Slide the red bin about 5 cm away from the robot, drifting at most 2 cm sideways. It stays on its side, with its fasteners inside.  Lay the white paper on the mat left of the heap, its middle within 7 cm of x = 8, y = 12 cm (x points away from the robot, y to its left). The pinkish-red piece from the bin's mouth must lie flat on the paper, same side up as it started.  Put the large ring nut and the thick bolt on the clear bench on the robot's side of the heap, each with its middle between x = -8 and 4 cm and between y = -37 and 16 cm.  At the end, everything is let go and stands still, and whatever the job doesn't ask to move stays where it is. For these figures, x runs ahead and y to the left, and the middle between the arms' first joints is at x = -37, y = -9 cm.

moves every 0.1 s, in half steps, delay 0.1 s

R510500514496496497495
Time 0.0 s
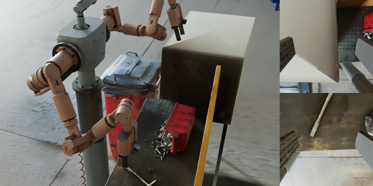C534 R485799537501600501467501406081e436766534 L563722721528595488465499406083e518702701

R520500530493492495495 L499500496
R541500559485484490491 L499500496
R557498584478476484491e525496530
R569498600475472480491e533492536
R570498603473468479491
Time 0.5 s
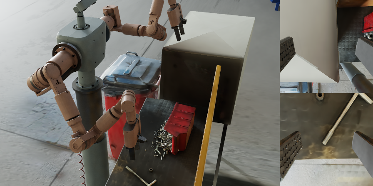C534 R494800549510599488478491403069e440766540 L563722721528595489465499406083e518702701

R570496609475470482492
R569492612475470482495
R562488605471466477500e538484553
R552484602468464474500e531482544
R541482588460458471500
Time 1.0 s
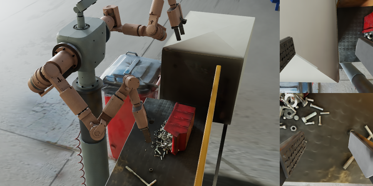C534 R511799576534589470501468405061e449764554 L563722721528595489465499406083e518702701

R534480580456454469500
R526478575456452469500
R524476577456452469500e516482513
R522476578456452469500e520476511
R524474579457452467500
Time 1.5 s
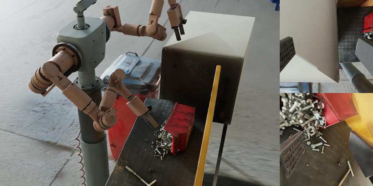C534 R520793595570560462521431430060e453762560 L563722721528595489465499406083e518702701

R520474574458454469500
R517476572460458471500
R512484553471470479500
R506490535482480487500
R503496517491490494500e510488502
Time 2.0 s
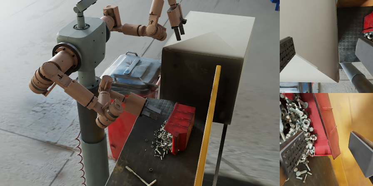C534 R525788611592530475520409464060e456758563 L563722721528595489465499406083e518702701

R499498506e508490501
hold
hold
hold
hold
R506504501495498495473
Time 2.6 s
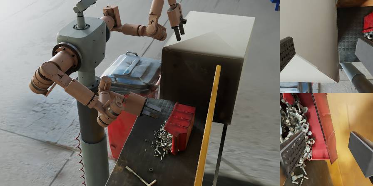C534 R526787613593528477519407468060e457757564 L563722721528595488465499406083e518702701

R515510505487496490473
R529518509473490481489
R540524513461486476500
R543522511463486476490
R541518509469488479490e485524508
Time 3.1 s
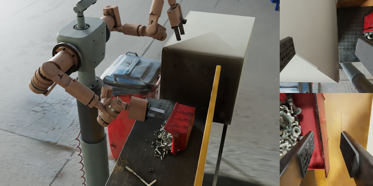C534 R533791614598508480507401489033e457758566 L563722721528595488465499406083e518702701

R545512499482494489500e486518500
R548512492
R544506491
R538502490
R521500495500500500473
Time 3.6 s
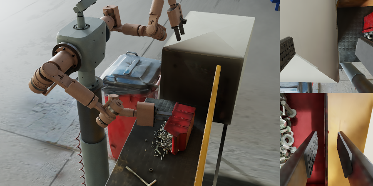C534 R544794614599500484500400501026e455761566 L563722721528595488465499406083e518702701

R507500497500500500474e489514494
R500500500500500500494e487516494
hold
hold
hold
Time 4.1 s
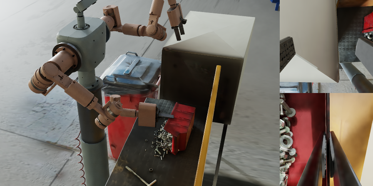C534 R545794613599501484501400500003e454761566 L563722721528595488465499406083e518702701

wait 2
R502494498
R507488497
R517490493
R528492490
R532494487e495504493
R533494485e493506493
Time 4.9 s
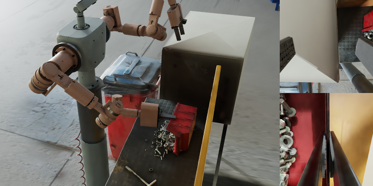C534 R549794613599502485502400499003e455760565 L563722721528595488465499406083e518702701

R533496485
R533494485
R528494488
R524496490
R513498492500500498534
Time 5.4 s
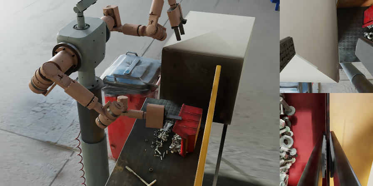C534 R557794609599502485502400499003e455760564 L563722721528595488465499406083e518702701

R505496495500500498534e492510499
R500498498500500500516e492510499
hold
hold
hold
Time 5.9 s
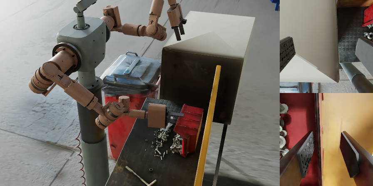C534 R558792608599500484500400500035e455760563 L563722721528595488465499406083e518702701

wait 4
R483500505
R466500511
R449504514505500507524
R439506516512498514524
R447508514529494533508
R462510510543492549500e501466429
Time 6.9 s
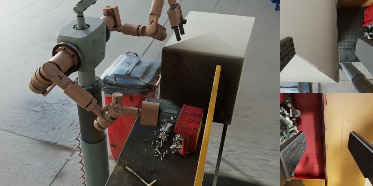C534 R547794612599510486509401493059e453760560 L563722721528595488465499406083e518702701

R475500504543494547500e505456430
R477502502540494543500
R480504501532494538500
R482504499529494533500
R486506500529496533500
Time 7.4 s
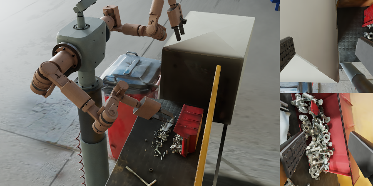C534 R540797614586550503548420463059e454750544 L563722721528595488465499406083e518702701

R488506498531496535500
R490506498531496533500e496446449
R493506495529496533500e494450452
R493508493527494533500
R493508493529496533500
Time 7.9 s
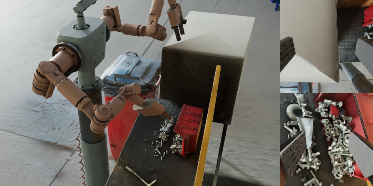C534 R536799615566571524571451450059e453740532 L563722721528595488465499406083e518702701

R495508495527498533500
R496508497527500531500
R496508499528498529500
R496510499526498528500
R499520506520500526500
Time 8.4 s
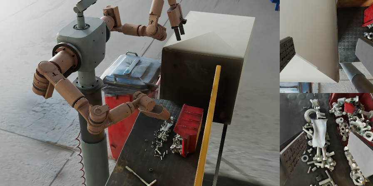C534 R535801615544578544582485445059e451737528 L563722721528595488465499406083e518702701

R502530512517500521500
R505534521511498510500
R510536524
R507520517
R501506508
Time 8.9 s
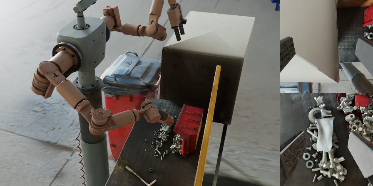C534 R536809618535578552584499445059e452742532 L563722721528595488465499406083e518702701

hold
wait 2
R508514511500502500492
R514528525500502502492
R513534531
R513536531
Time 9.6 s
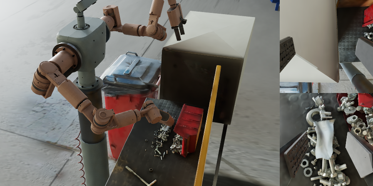C534 R538812621535578552583500444053e453744536 L563722721528595488465499406083e518702701

R512532526
R511528522
R506514513500502500480
R501504506500502500480
R498500500500500500491
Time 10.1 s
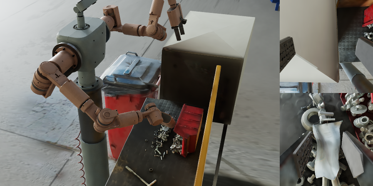C534 R541819625535578551583500444039e455748543 L563722721528595488465499406083e518702701

R498500500500500500495
R500500500500500500495
hold
R500500500500500500506
hold
hold
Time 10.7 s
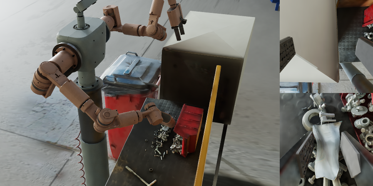C534 R541819626535578552583500444037e455747543 L563722721528595488465499406083e518702701

hold
R498480502
R495460503
R494458523500504498500
R495462542500506498500
R497482581498506498500
R500500611498506500500
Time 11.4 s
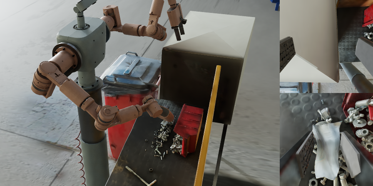C534 R540811632537578550580501440037e457745544 L563722721528595488465499406083e518702701

R498506635498504498500
R498508639500508498500e524522613
R496512625500506498500e513526607
R495518605500504500500
R497540568
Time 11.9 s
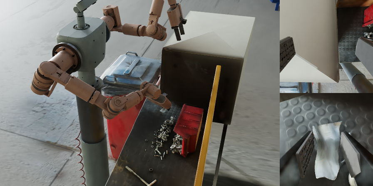C534 R540813662542578547576499434037e463748567 L563722721528595488465499406083e518702701

R497556544
R496550522
R497536508
R497516504
R500504502
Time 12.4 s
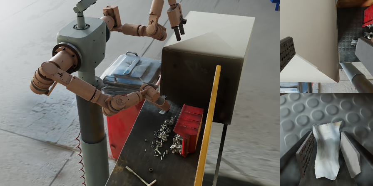C534 R540824670542578547575500434037e462752577 L563722721528595488465499406083e518702701

hold
Re496508501
Re494508501
hold
hold
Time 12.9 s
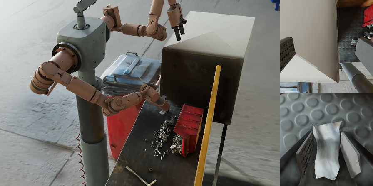C534 R540824670542578546575499434037e462753578 L563722721528595488465499406083e518702701

R500500500500500500515
R500500500500500500515
R500500500500500500507
hold
hold
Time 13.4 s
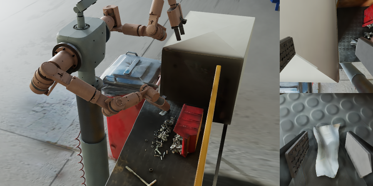C534 R540824670542578547575499434051e462753577 L563722721528595488465499406083e518702701

hold
R498482498
R499464496
R500454486501508494500
R502450474504516488500
R503460454505528479500
R504468438509542471500
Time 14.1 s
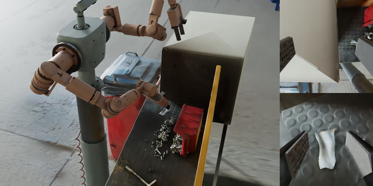C534 R540814667550574545568498427051e460754572 L563722721528595488465499406083e518702701

R502474427510548465500e432586471
R502474423510552461500e413606500
R510484414514556462495
R514492413514558464495
R520504412511554467500
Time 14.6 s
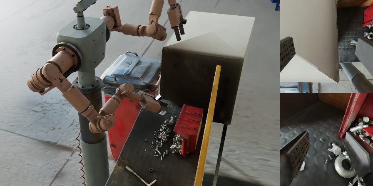C534 R543806647586547518524493403049e444772569 L563722721528595488465499406083e518702701

R525510419511548467500
R534516439508534477500
R538520464502522488500
R544512481501510494500
R541510495
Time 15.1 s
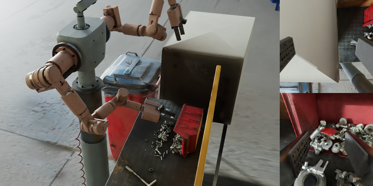C534 R551810631595528490490499401048e433782581 L563722721528595488465499406083e518702701

R525506498
R508500499
hold
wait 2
R512504498
R527508496
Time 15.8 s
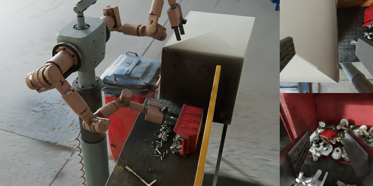C534 R555811630596528490490499401048e435780583 L563722721528595488465499406083e518702701

R533508495
R535508496500502500500
R533506495
R529506499
R525504498
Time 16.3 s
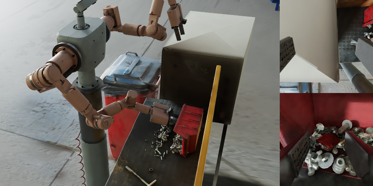C534 R563814629595528489489499401048e439777586 L563722721528595488465499406083e518702701

R525504498
R514502498500500500488
R504500501500500500488
R500500500500500500495
R500500500500500500495
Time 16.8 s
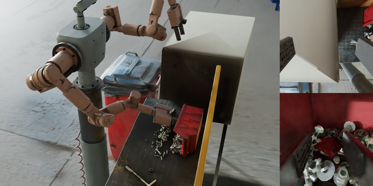C534 R567815628595528489489499401041e441775588 L563722721528595488465499406083e518702701

R500500500500500500495
R500500500500500500505
R496490501
R491480503
R471476503
R453478504
R434486518502496500500
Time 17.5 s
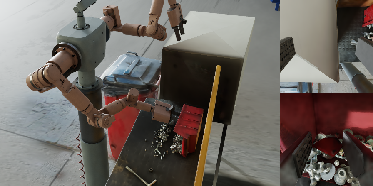C534 R564809630596527489489499401041e440777585 L563722721528595488465499406083e518702701

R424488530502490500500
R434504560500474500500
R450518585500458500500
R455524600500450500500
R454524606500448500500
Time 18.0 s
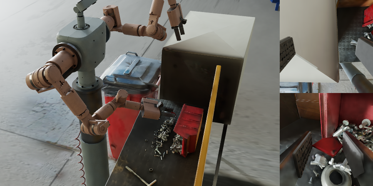C534 R548810645595528511512501401041e434781576 L563722721528595488465499406083e518702701

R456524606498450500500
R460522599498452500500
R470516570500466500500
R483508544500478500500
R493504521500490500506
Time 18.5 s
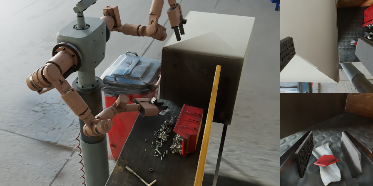C534 R538815668584527547549501413038e438777568 L563722721528595488465499406083e518702701

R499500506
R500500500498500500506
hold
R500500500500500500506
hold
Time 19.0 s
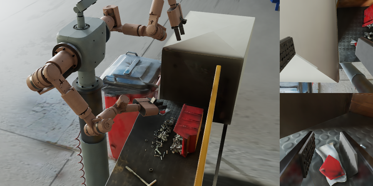C534 R538815670583528549551500414033e439776568 L563722721528595488465499406083e518702701

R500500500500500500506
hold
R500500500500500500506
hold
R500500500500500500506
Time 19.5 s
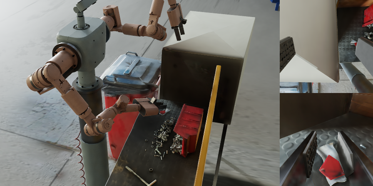C534 R538815670583528549551500414027e439776568 L563722721528595488465499406083e518702701

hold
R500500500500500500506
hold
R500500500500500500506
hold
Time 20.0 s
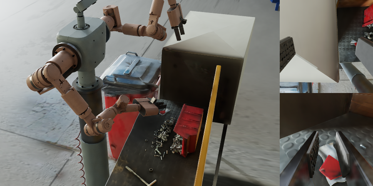C534 R538815670583528549551500414022e439776568 L563722721528595488465499406083e518702701

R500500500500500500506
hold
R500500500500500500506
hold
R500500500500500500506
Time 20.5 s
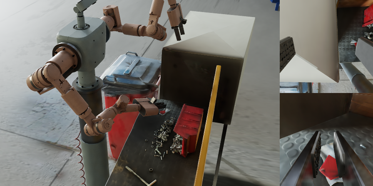C534 R538815670583528549551500414017e439776568 L563722721528595488465499406083e518702701

hold
R500500500500500500506
hold
R500500500500500500506
hold
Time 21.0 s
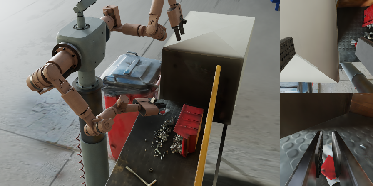C534 R538815670583528549551500414011e439776568 L563722721528595488465499406083e518702701

R500500500500500500506
hold
R500500500500500500506
hold
R500500500500500500506
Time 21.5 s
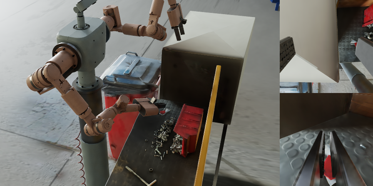C534 R538815670583528549551500414006e439776568 L563722721528595488465499406083e518702701

hold
R500500500500500500506
hold
R500500500500500500506
hold
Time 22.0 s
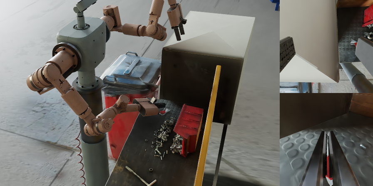C534 R538815670583528549551500414001e439776568 L563722721528595488465499406083e518702701

R500500500500500500506
hold
R500500500495496507540
R498502500487492516540
R501496496477486527533
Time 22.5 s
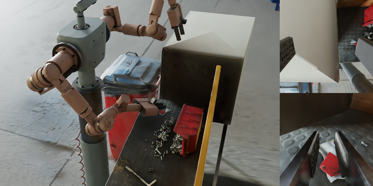C534 R537816670580533550553500415030e443772566 L563722721528595488465499406083e518702701

R501494496472480534516
R505490495477484527506
R507488493485492518500
R502494498488494512500e529444509
R502496500490494511500e521458509
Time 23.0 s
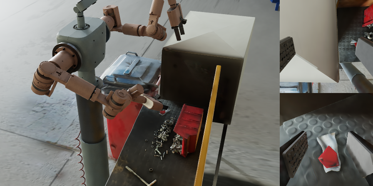C534 R537816669564558550563498422055e465744564 L563722721528595488465499406083e518702701

R500498500492494513500
R500498498490494513500
R500498498490494513500
R500498500492494513500e508478513
R502498500492494513500e504490513
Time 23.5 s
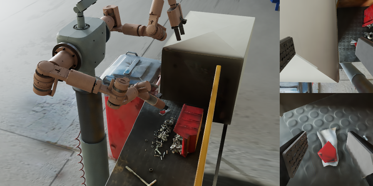C534 R537815668554570548568498427055e470733568 L563722721528595488465499406083e518702701

R500500500492496513500
R498504500492498511500
R500506500494496509500
R500520500497498506500e493526507
R500532500e487542504
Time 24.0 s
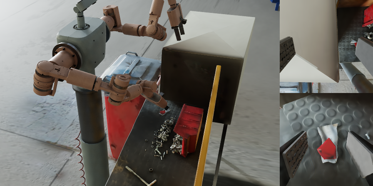C534 R537817668545577545571499430055e471731571 L563722721528595488465499406083e518702701

R496526499
R498508500
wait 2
R500502498
R502504498
R500506498
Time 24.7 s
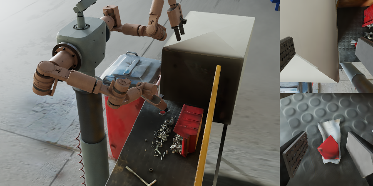C534 R536821668545578544571499430055e469736572 L563722721528595488465499406083e518702701

R500504498
R500504500e492520497
R500504500e490524496
R498506498
R498504498
